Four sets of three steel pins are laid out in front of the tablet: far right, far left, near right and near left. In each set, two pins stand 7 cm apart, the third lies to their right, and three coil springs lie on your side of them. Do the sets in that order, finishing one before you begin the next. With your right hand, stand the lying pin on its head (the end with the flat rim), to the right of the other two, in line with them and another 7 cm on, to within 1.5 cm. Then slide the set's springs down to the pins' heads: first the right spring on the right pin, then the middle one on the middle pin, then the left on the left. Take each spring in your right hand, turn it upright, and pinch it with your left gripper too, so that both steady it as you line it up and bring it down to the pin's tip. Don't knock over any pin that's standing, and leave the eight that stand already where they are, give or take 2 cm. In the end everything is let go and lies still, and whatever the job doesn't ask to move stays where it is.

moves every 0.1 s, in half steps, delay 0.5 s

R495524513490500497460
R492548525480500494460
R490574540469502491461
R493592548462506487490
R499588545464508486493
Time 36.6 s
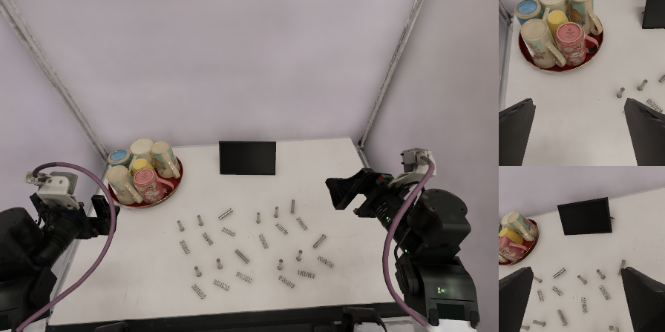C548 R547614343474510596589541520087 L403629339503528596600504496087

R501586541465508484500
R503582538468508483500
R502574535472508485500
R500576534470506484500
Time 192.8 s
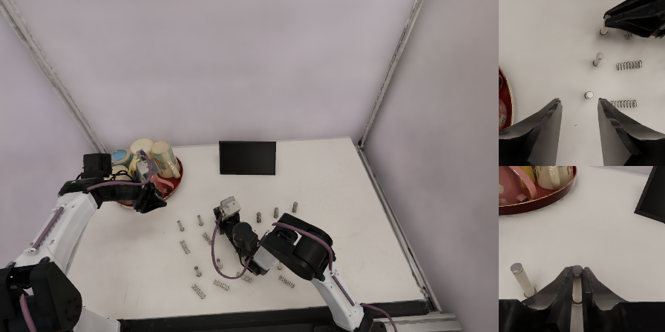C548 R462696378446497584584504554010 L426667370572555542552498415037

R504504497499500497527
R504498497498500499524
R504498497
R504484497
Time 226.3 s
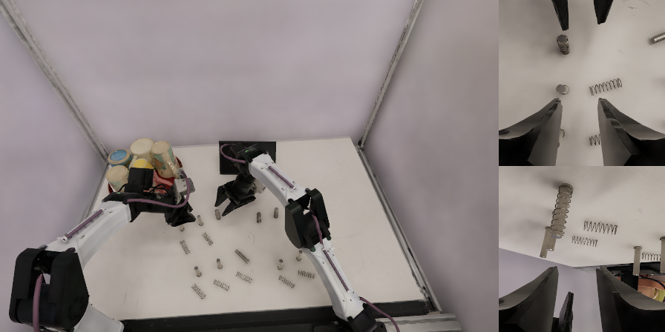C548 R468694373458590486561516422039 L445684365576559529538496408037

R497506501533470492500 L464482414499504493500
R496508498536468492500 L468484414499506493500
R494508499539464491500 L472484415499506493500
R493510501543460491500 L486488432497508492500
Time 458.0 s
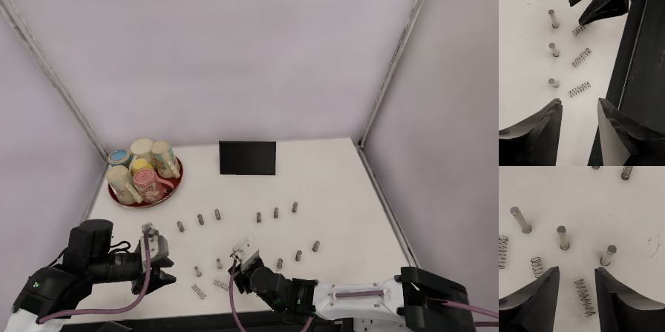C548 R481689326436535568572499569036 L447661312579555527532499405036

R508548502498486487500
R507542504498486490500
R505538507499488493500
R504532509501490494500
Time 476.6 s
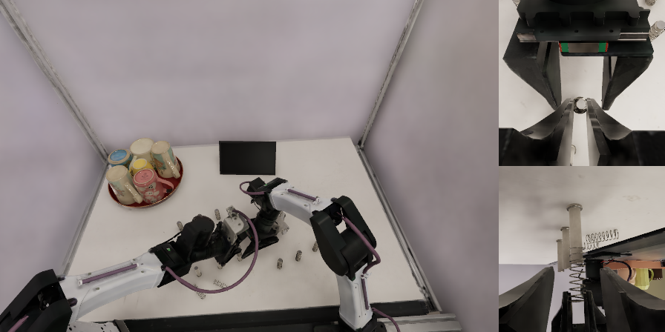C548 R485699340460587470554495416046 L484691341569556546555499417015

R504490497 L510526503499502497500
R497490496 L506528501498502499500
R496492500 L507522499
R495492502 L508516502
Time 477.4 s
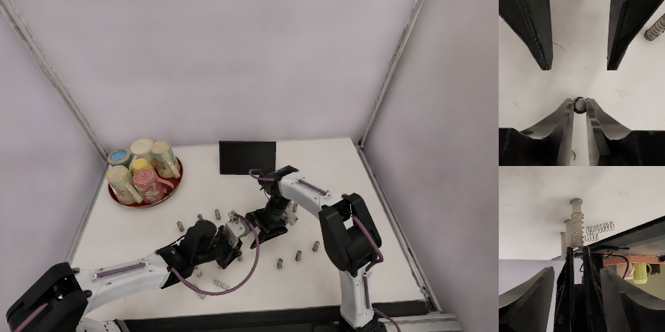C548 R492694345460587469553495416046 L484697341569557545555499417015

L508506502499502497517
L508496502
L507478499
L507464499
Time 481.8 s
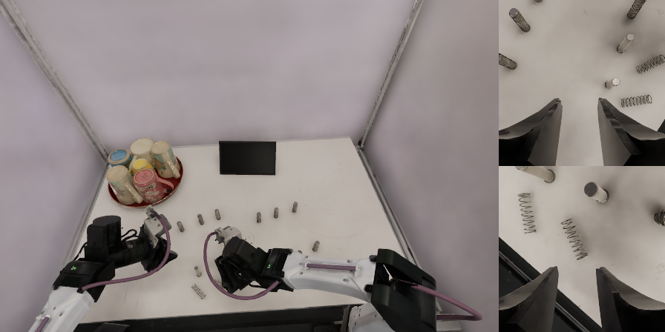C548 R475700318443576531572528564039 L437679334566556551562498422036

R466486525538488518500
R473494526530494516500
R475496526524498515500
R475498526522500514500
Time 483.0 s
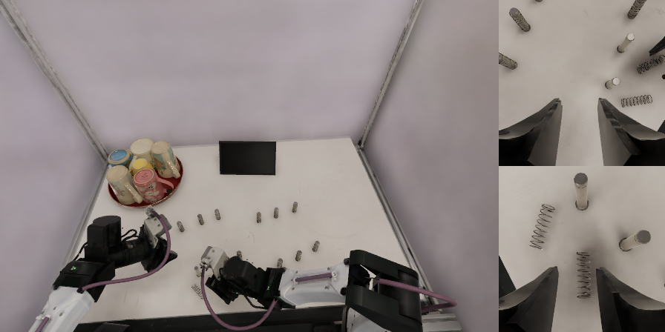C548 R466704318426558535545503589039 L437679334565556551562499422036

R494488512507506508500
R493486510505504507500
R493486505503502506500
R495492502
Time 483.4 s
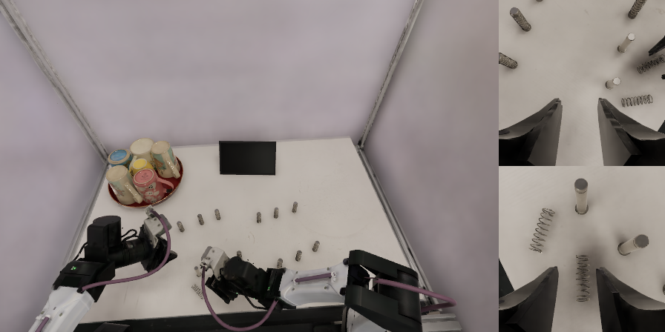C548 R466704319425556536544502590039 L437679334565556551563499422036

R498496499
hold
hold
hold
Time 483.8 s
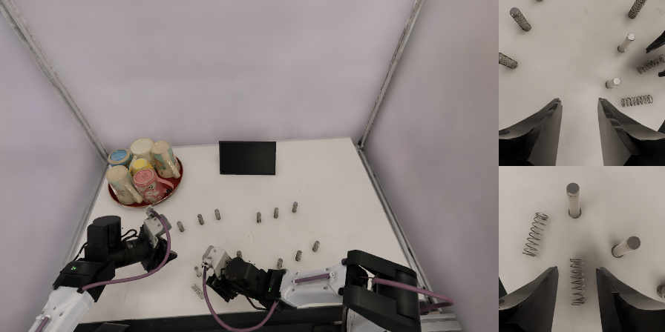C548 R466703320425553539546500589039 L437679334565556551563499422036

hold
hold
R501514498
R502526496498496499500
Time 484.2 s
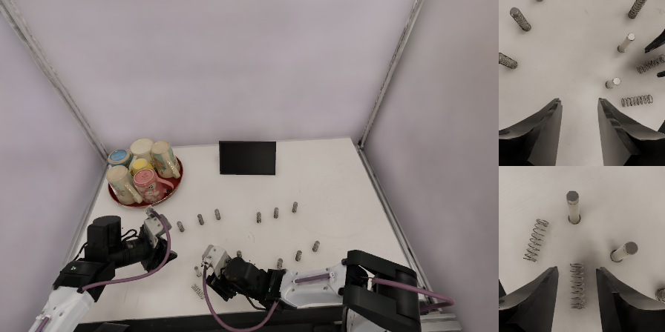C548 R465702321424551540547500588039 L437679334565556551563499422036

R501538498
R499546497
R495536497499494502500
R490522497500494504500
R487508500501494507500
R487504500501494507500
R491504500499496506492
R494506499498496504492
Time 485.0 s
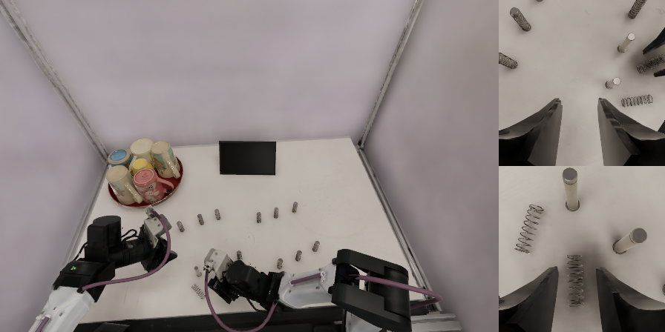C548 R467709320426554539547499588039 L437679334565556551563499422036

R496506500499498502489
R496508500497498501494
R498508499497498501491
R498508499498498499494
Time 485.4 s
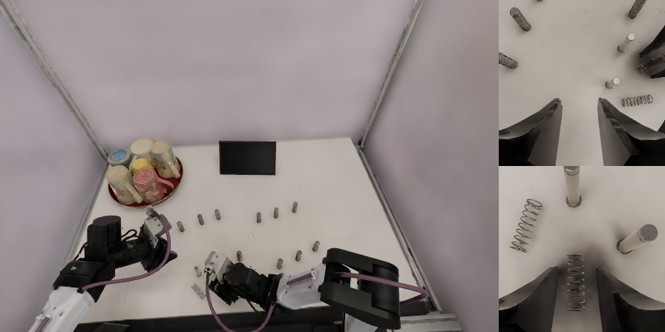C548 R466711320425553539546499589039 L437679334565556551563499422036

R499508497
R501508498
R501508498
R501508498
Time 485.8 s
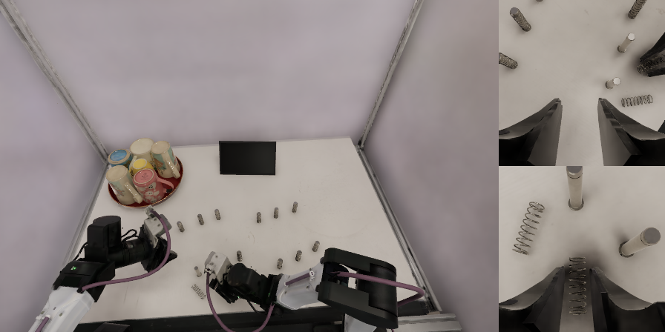C548 R465711320424552539545500589026 L437679334565556551563499422036

R503506499498498499480
R503506499497498496480
R504506500497500496487
R506508501499500497487
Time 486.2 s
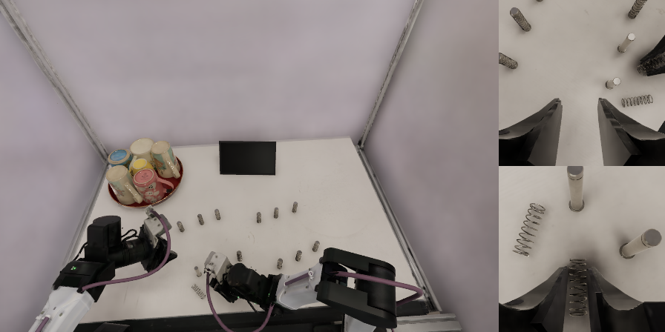C548 R465711320423551539545500589021 L437679334565556551563499422036

R506506501499500497487
R505476503495504497490
R505448503491508495490
R505442503491508495490
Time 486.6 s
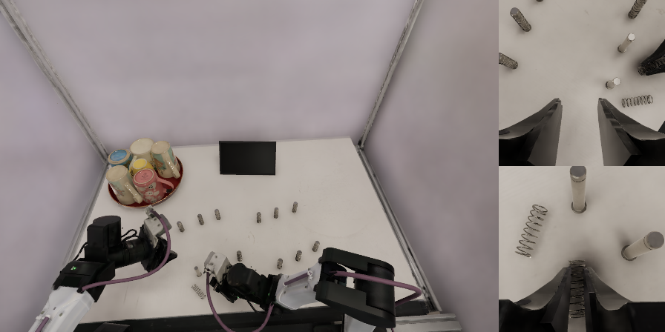C548 R465711320422551538544501590014 L437679334565556551563499422036

R501420507480518499490
R494404511471528503490
R494404515462536503490
R497410514460540504490
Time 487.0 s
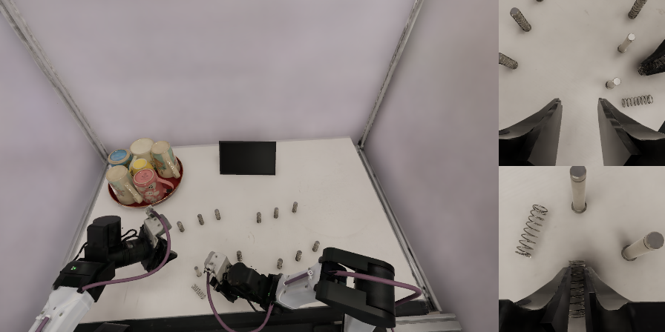C548 R465711320423552537544501590014 L437679334565556551563499422036

R505428512457544500490
R511444510454544498490
R509446509454546498490
R508448511455546499490
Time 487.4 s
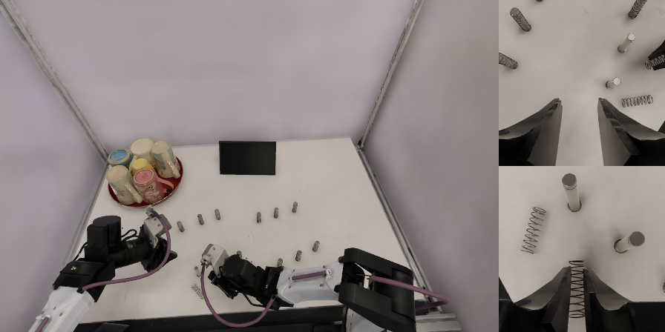C548 R466704320428559537549506587014 L437679334565556551563499422036

R505456507455544499490
R504466505454544498490
R505474503452544497490
R504472502452544497490
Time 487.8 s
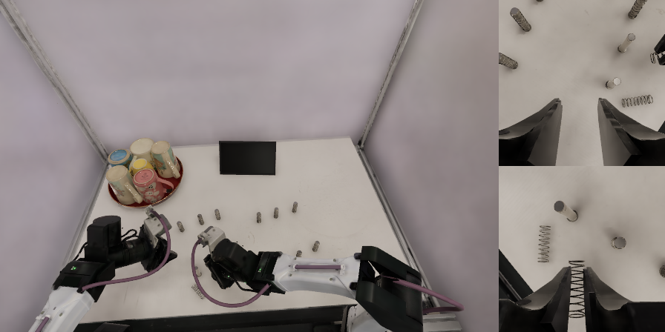C548 R465696323436567537564521574014 L437679334565556551563499422036

R503470504454544498490
R501470503453542500490
R501472503454542498490
R502474501454542498490
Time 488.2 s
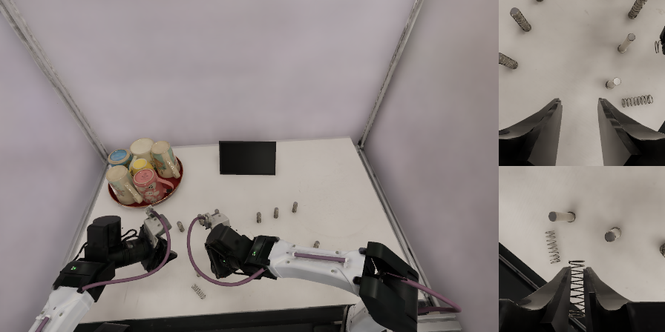C548 R466690325443574535576531557014 L437679334565556551563499422036

R502474501454542498490
R503474499454544498490
R503476499454544498490
R500476500454544498490
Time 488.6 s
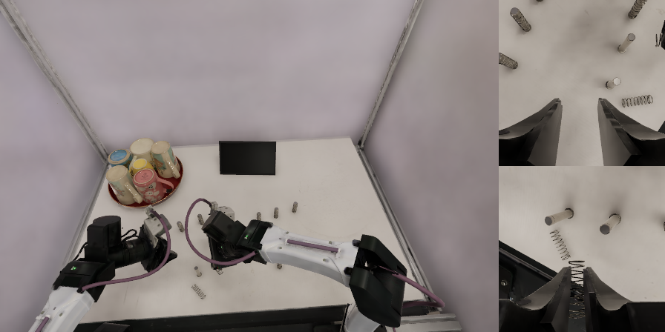C548 R467688327453584528587539531014 L437679334565556551563499422036

R501478498454542498490
R500480500454542498490
R501480498454542497490
R500482500454542497490
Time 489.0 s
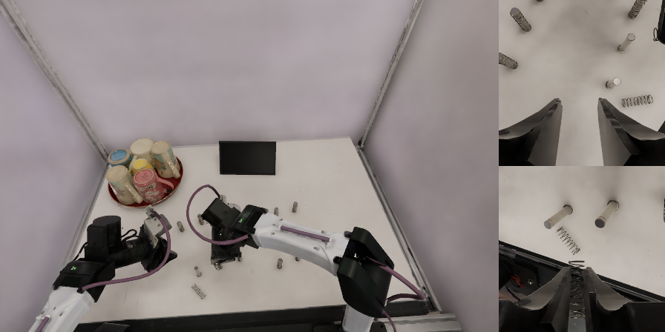C548 R467687328459589519591540508014 L437679334565556551563499422036

R499482497454542497490
R499484497454542497490
R499486497453542496490
R498486499452542497490
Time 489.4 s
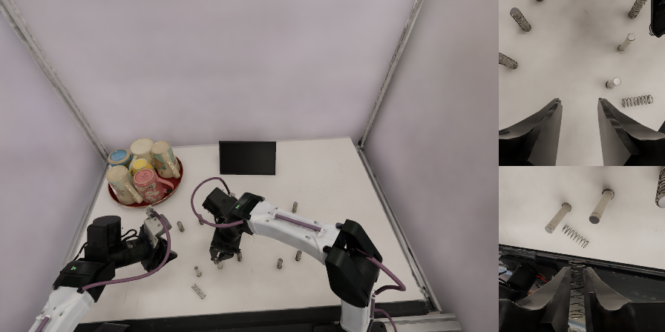C548 R468687330464593506591536479014 L437679334565556551563499422036

R498490499452542497490
R496494498452542497490
R496498498454542497490 L528492499
R495502497454542497490 L556484496
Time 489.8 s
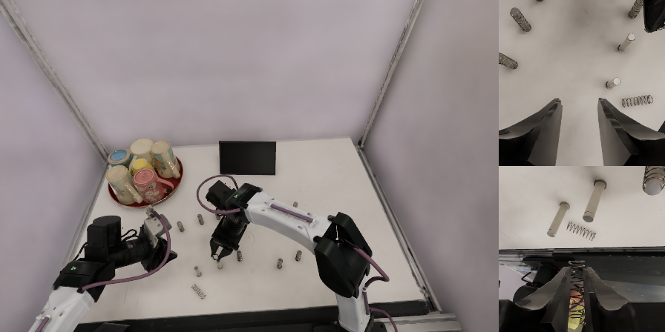C548 R468687332467594494586527456014 L437679334565556551563499422036

R493510496462534499490 L581478497
R494518495469528500490 L583474505501492498500
R496522491474520498490 L566472516503486499500
R496514491482514500490 L560472527504482497500
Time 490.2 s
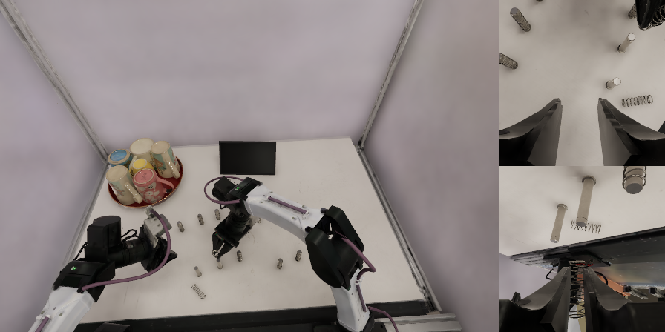C548 R469690333467592480576514436014 L437679334565556551562499422036

R494502495488510501490 L555468533506482497500
R496494495493508501490 L552466534509482496500
R496492495495506502490 L546466533510484494500
R497492496495506502490 L534466534510486494500
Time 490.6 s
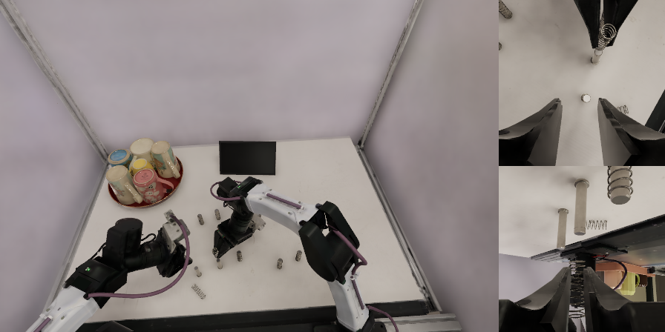C548 R469692334464589472566503425014 L449678330569557545556498417036

R497492496496506500490 L527468534508488493500
R497492496 L524472533508490493500
R499492497 L523476530508492493500
R499494497 L523478525508492493500
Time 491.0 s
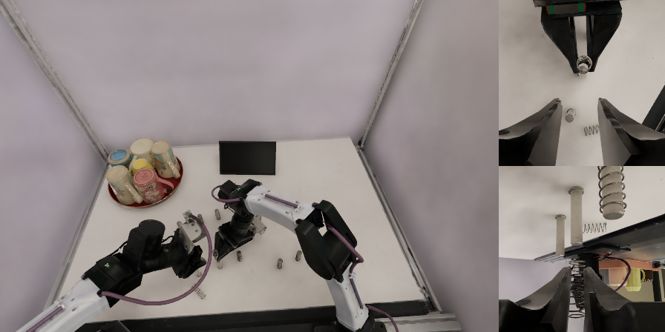C548 R468695333464588469563498423014 L459680329566560545557498418036

R500494496 L523480525507494495500
R500494496 L522486523507494495500
R502494496 L518486523506494497500
R502494496 L512484520506494497500
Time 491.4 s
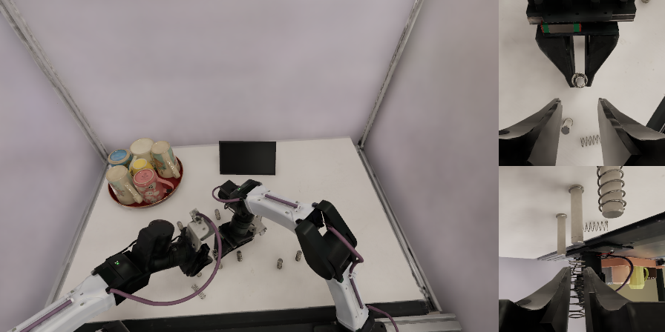C548 R468695333463587468561497421014 L463680331565559547560498420036

R502494496 L509482518506494497500
R501494498 L505482516506494497500
R501496498 L506484514505496496500
R501496498 L506484514504496497500
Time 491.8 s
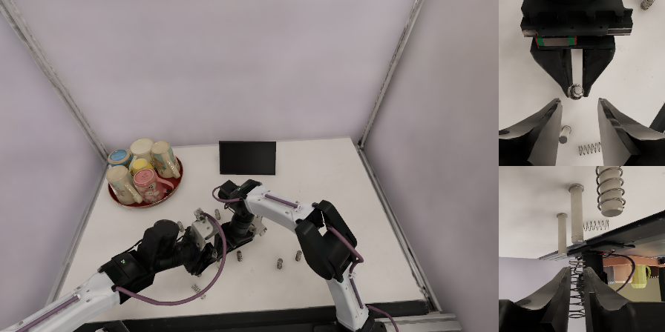C548 R468695333463587468561496421014 L465681332565559548560498420036

R500496500 L504486513
R500496500 L503488511
R500496500 L503484508
R500496500 L503486506
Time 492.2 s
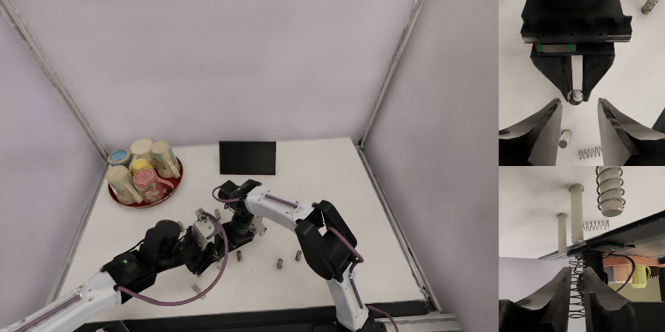C548 R468695333463587468561496420014 L466681333565558549561499421036

R498496499 L503490504
R500496500 L499496502
R500496500
hold
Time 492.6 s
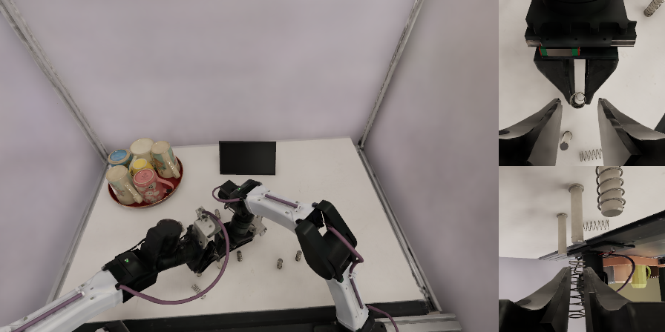C548 R468695333463587468561496420014 L466680334565557550562499421036

hold
hold
hold
R502502501 L501510498501500498500
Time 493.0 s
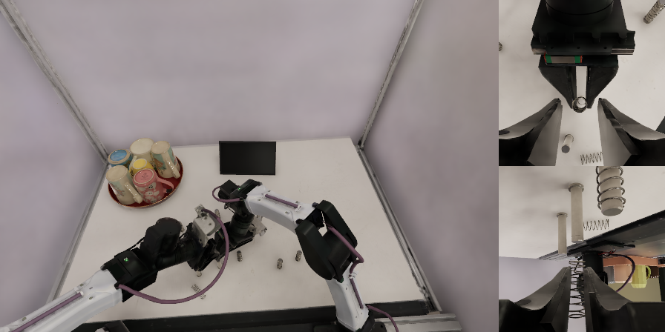C548 R468695333463587468561496420014 L467679334565556551562500422036

R504504500 L502520501504500497500
R504504500 L502526501
R504504500 L498534499504500497500
R504504500 L496536495
R504506500 L496532495
R504506500 L496524495499500502492
R502504501 L494520495499500502492
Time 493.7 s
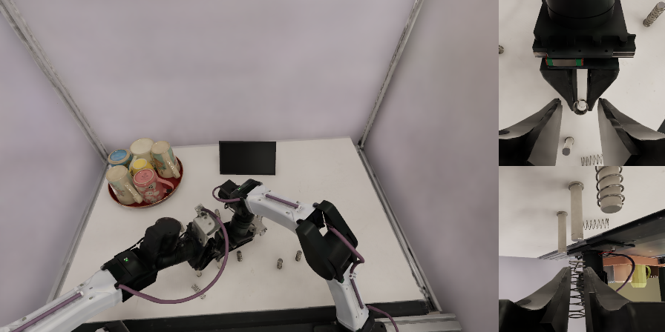C548 R468694333463587468561497420014 L468678335566554552562500422036

L492524494496500503486
L492524494496500503492
L493524492496500503486
L496522491496500503491
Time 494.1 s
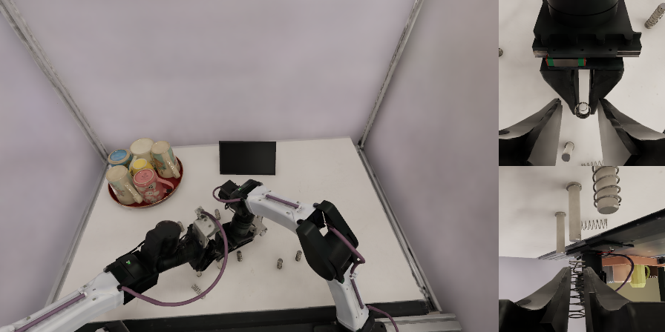C548 R468694333463587468561496421014 L468680335567552553562500422036

L495518493496500503493
L491516495495498504500
L488516496495498506500
L491516495495498506500
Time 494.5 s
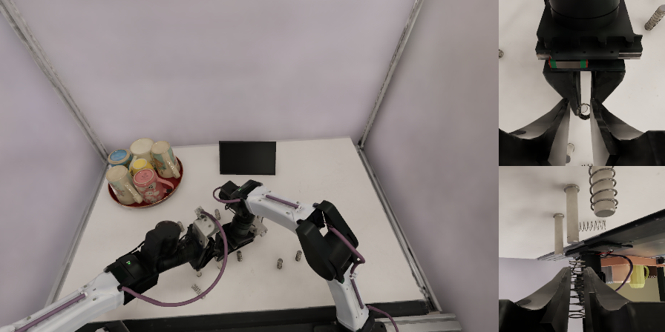C548 R469695333464587467561496421014 L468680335567552553562500421021

R500504500 L492522494497498505500
R500510500 L492528494
R500514500 L491530495
R498516499501500503490 L490534497495498504500
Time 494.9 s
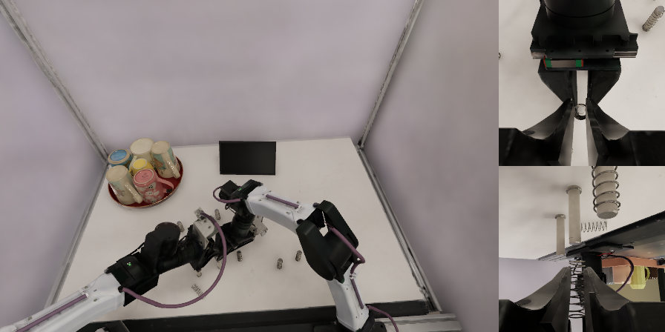C548 R469695333464587468561496421014 L469680335568551553561500421014

R497518501 L490534497495498506500
R498514499 L491530495495498506500
R499506502 L493524496495498506500
L493520496495498506500
L492520498495498506500
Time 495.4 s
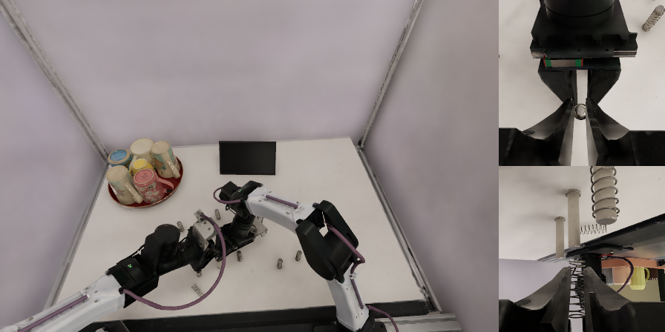C548 R469696333463587468561497421014 L469682335569549553561500421014

L492520498495498506500
L492520498495498506500
L493520496495498506500
L493518496495498506500
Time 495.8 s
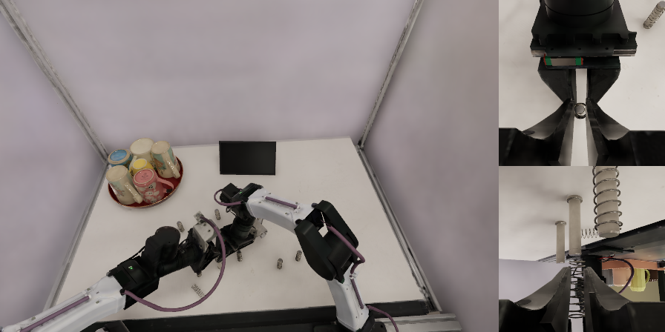C548 R469698333462587469561498421014 L468683335569549553561500421014

L493516496495498506500
R500498500 L492514498495498504523
R500496500 L493510496495498504523
R497490501 L496502495495500504517
R496484503 L506476501
R496482503 L520436513512504486500
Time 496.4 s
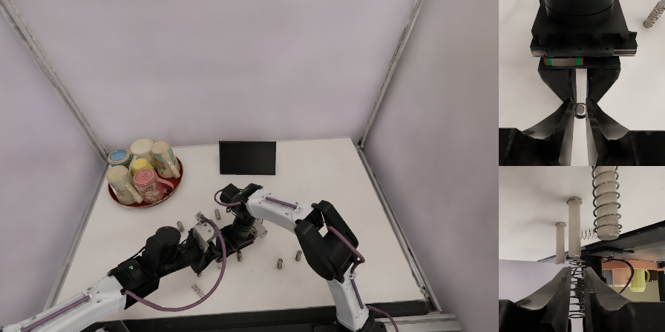C548 R469698333463587469561498421014 L469684335569550553561500421014

R495480502 L528418519516506481500
R494478503 L533406524520506479500
R494478503 L537398528523506478500
R493480505 L538390531525506474500
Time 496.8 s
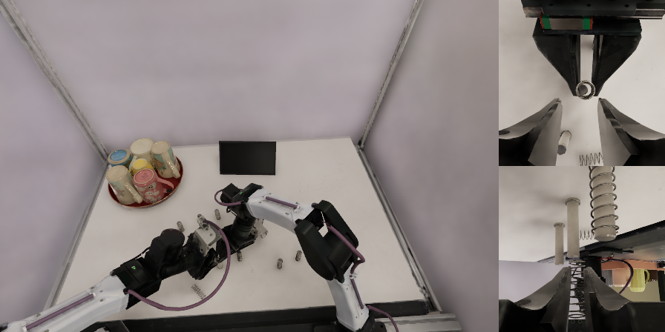C548 R469698333463587468561497421014 L465691333562559551563500423036

R493482505 L538388531525506474500
R493484505 L539390529525506474500
R493484505 L537392528525506474500
R493484505 L537398528525506474500
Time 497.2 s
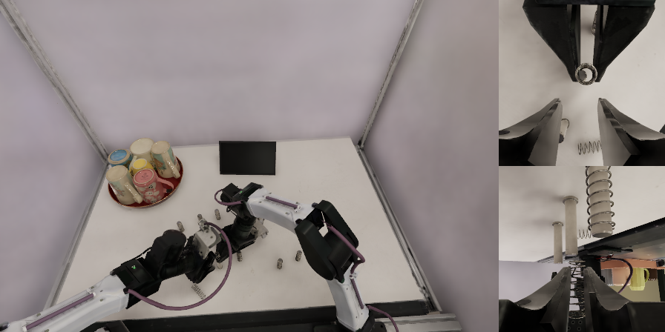C548 R469698333463587468561496421014 L462694330559565548564499423036

R494486503 L537402528525506474500
R496490503 L537404528525506474500
R498496499 L539402529525506473500
L539402529525506473500
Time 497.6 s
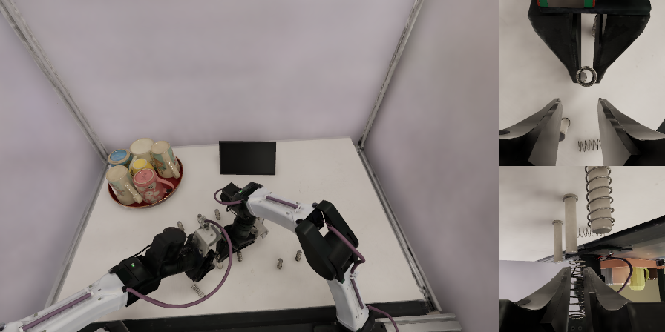C548 R469697333463587468561496421014 L463691331559565548564499423036

L537408528525506474500
L531430523520506479500
L522460514512504486500
L512484506505502494500
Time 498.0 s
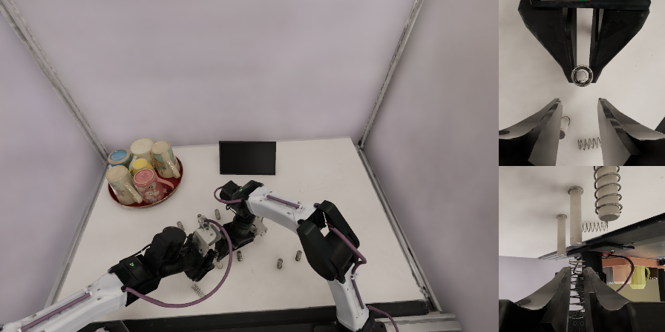C548 R469695333462587469561498421014 L462691331559566547564499423036

L505496503
hold
hold
hold
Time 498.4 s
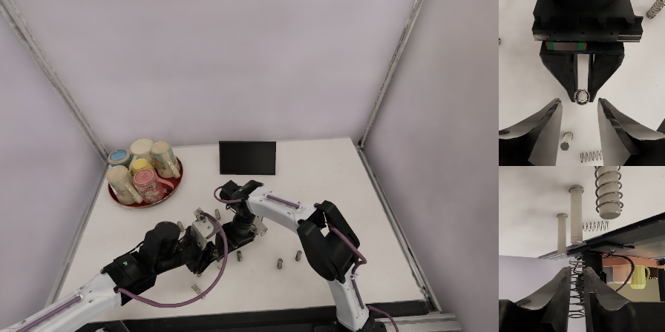C548 R469695333462587469561498421014 L466680334565555552563500422036

L500504500
L500504500
L500504500
L500504500
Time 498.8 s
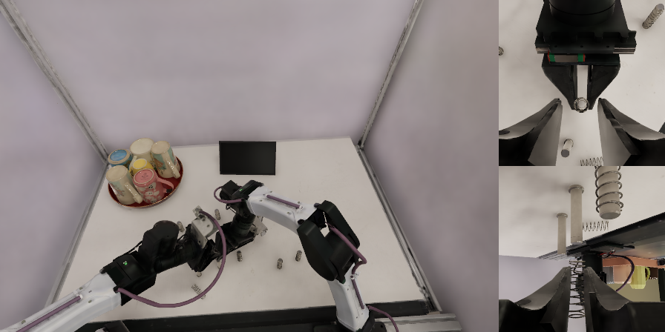C548 R469695333462587469561498421014 L467679334567552553562500422036

L500504500
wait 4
R500504500 L498514499500500500500
R500504500 L499524497503500499500
R500504500 L499526497
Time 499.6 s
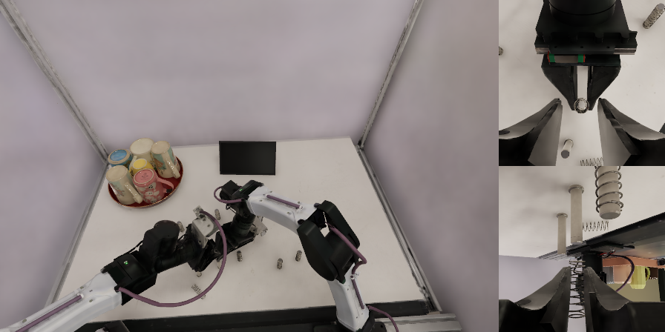C548 R469695333462587469561498421014 L467679335567553553562500422036

R500504500 L497532496
R500504500 L494538495
R500504500 L494534495
R500504500 L494534495500500500500
L494530495499500502492
R500504500 L494528495499500502492
L495524493499500502486
